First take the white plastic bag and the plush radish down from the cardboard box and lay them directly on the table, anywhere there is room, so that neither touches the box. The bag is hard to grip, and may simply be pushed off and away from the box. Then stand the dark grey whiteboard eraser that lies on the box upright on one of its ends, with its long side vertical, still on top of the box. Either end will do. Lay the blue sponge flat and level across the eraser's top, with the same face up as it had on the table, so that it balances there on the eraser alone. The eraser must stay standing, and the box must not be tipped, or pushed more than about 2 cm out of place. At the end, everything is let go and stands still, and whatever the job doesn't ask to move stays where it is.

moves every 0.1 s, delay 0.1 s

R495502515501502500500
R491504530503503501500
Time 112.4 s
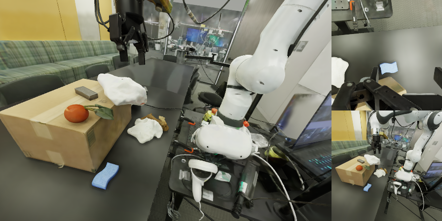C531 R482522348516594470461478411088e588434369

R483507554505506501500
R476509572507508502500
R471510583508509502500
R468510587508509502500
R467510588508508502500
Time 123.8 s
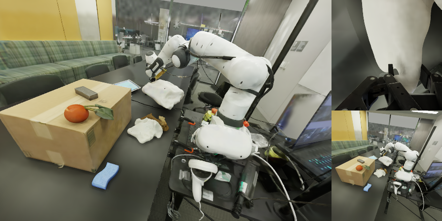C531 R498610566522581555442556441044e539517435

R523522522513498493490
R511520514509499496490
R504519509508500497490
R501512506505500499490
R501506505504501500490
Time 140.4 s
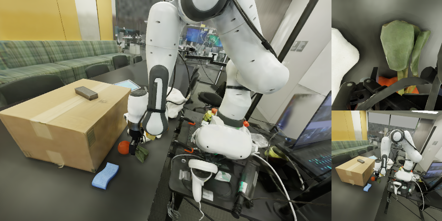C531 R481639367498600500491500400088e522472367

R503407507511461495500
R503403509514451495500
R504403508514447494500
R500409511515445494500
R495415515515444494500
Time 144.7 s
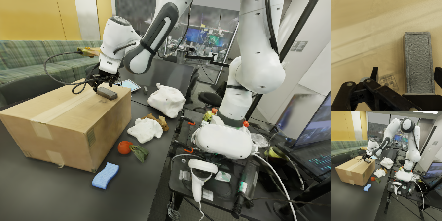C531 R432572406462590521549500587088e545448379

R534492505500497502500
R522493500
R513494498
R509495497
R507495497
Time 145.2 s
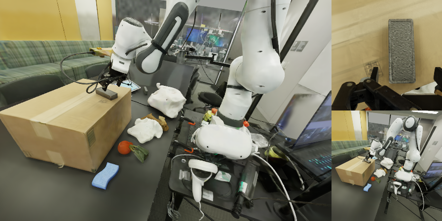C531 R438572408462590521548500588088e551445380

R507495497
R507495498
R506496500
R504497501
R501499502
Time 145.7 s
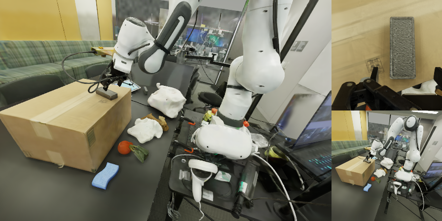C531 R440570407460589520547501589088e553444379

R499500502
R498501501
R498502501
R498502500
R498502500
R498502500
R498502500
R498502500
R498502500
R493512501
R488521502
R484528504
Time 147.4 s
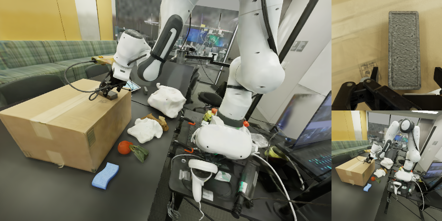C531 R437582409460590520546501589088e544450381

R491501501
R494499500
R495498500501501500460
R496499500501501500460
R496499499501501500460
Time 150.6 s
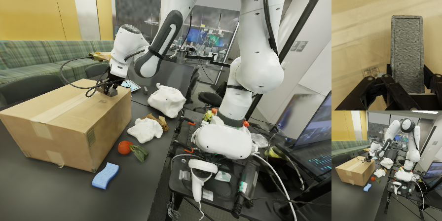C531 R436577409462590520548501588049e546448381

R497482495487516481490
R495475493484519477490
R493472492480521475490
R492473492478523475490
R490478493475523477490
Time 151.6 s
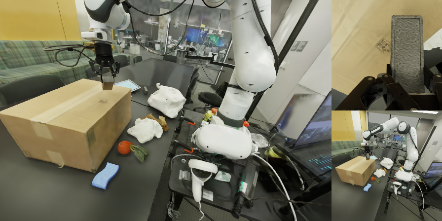C531 R438560401514595473587502550049e539456391

R483499495468525486490
R484499496467525487490
R485501496467525490490
R486502496467525491490
R488504496468523493490
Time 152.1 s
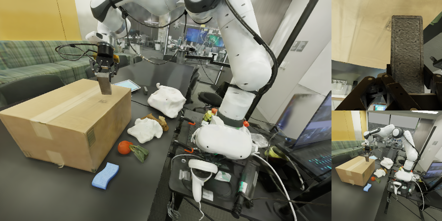C531 R435558397511573432598503520049e533468403

R490506496470521494490
R493509497477516496490
R496512497484511496490
R499513497491507496490
R499514497495504497490
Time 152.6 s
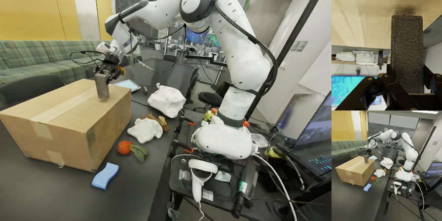C531 R432561396496546412600502496049e533475413

R499511498498502498490
R499508500
R499507502
R499507503
R499507503
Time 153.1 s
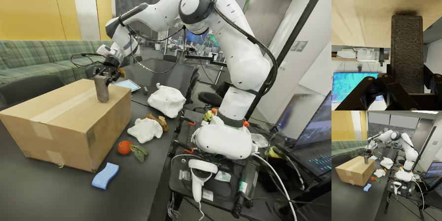C531 R432562395496545411600501496049e533476413

R499507503
R499507503
R499506503
R499503502
hold
hold
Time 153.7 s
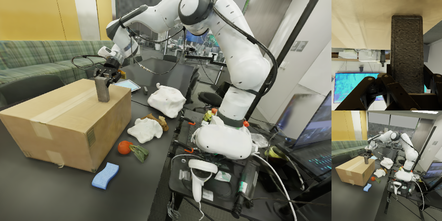C531 R432563396495545411600500495049e533477414

hold
hold
hold
hold
R500500500500500500539
R500500500500500500539
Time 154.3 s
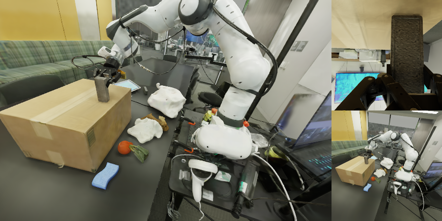C531 R432563396495545411600500494049e533477414

R500500500500500500539
R500500500500500500532
R500500500500500500523
R500500500500500500515
R501494511500500500506
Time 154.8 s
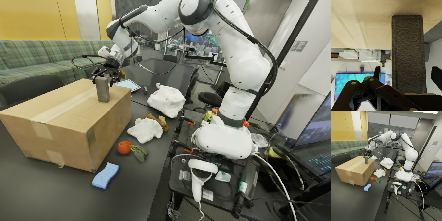C531 R432563396495545411600500494088e533477414

R501489522
R502483533
R505479539
R512474535503498498500
R518471528506497498500
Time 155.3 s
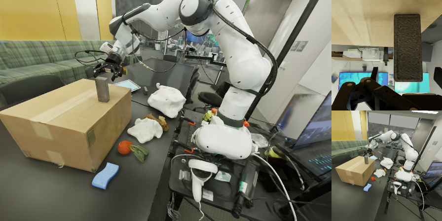C531 R432557406492545411600501491088e535475415

R530461506514497497500
R542451486521498496500
R549457458529498495500
R554468437534500494500
R554488421536500494500
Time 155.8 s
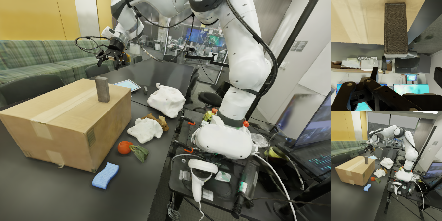C531 R438542402494562422600500493088e544461406

R554503414536501495500
R552516416534501496500
R549522421532501497500
R545524426531502497500
R540525430531502498500
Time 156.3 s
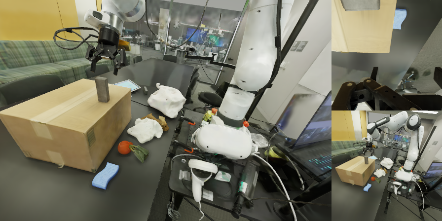C531 R449544366499588453600497492088e559442381

R534528433531502498500
R528532434531501498500
R521540439530501499500
R515548443530502499500
R507559449529502499500
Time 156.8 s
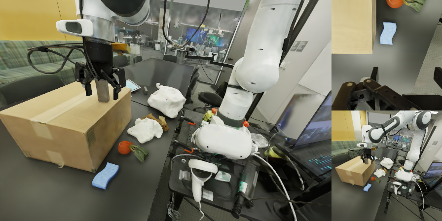C531 R459556338502600492599497489088e561440369

R499569454528502498500
R490578461526502498500
R484584468525502497500
R478589479525502496500
R475591486525502496500
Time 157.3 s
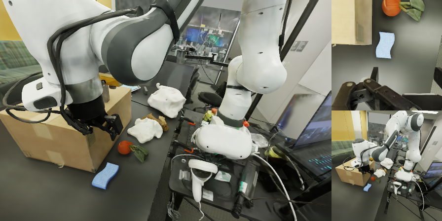C531 R462582321504597525599499488088e542453361

R473591489525502496500
R472590491525502497500
R472589491526502498500
R472588491526501499500
R476582499523501500500
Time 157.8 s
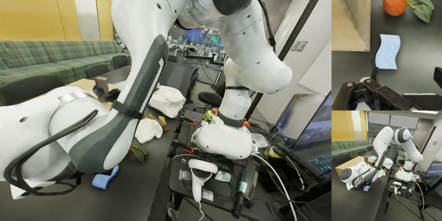C531 R457611316509588547599497485088e523478347

R479577508519500500500
R483559518513500501500
R485542525509500501500
R487520522506500501500
R488504515505499502500
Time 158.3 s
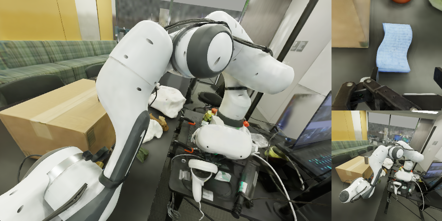C531 R455639319511579560599498484088e517506336

R490496508504499501500
R492494505504498501500
R494495506504498501500
R497496507504498500500
R498497506504498500500
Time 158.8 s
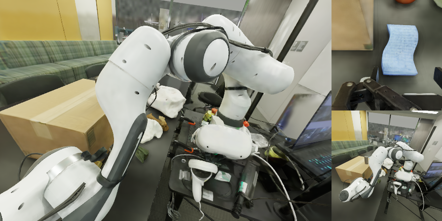C531 R453638320511579561599499483088e517508336

R498498504503498500500
R498499502
hold
hold
hold
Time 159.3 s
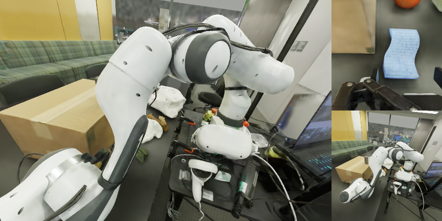C531 R452638321509577563599500485088e518509335

hold
hold
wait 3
R499511505
R498522510
R499529516
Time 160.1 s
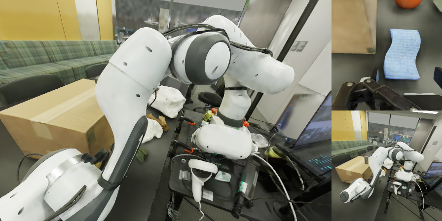C531 R452638322510577564599500485088e517510335

R499534520
R499530517
R498525514
R497515507
R497508501497499502500
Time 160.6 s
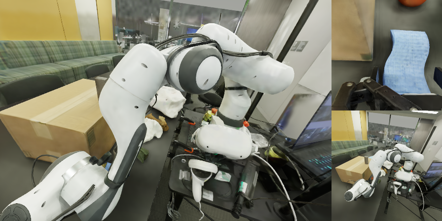C531 R453648329511575565599499485088e516515337

R497504497498499502500
R497503496
R498502497498500501460
R498503497498500501460
R499502497498500501460
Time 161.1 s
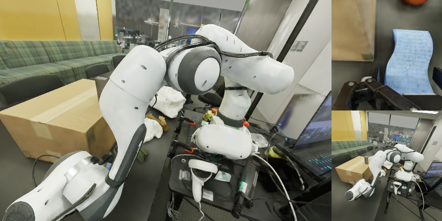C531 R452649329510576564599499486081e516516337

R500502498499500501460
R500501500499500501460
R501501500499500500460
R501501501499500500460
R502501501500500500460
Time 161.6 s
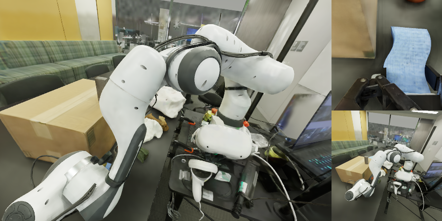C531 R452649328509577563599500486064e516515337

R502484501
R502468501
R502453501
R503443501
R505453502
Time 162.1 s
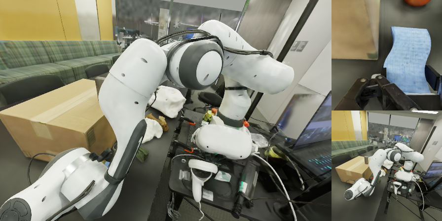C531 R450644328508577563599501487064e516512337

R509467503
R513481503501502497490
R513490503501502497490
R512493502501502497490
R509493501
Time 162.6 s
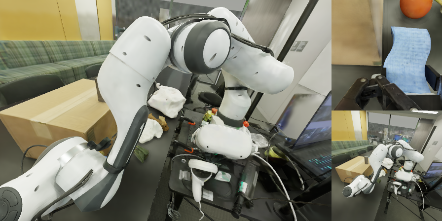C531 R450636328507577563599501487064e517503338

R505493500
R502494499
R501497499
hold
hold
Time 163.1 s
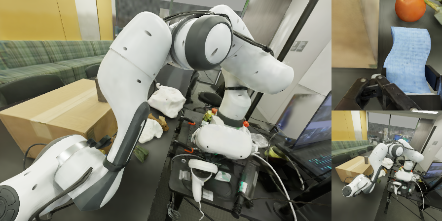C531 R452634329509577564599500486064e517501339

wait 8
R501486500
R504470500
R509444501
R514421502
R518405505
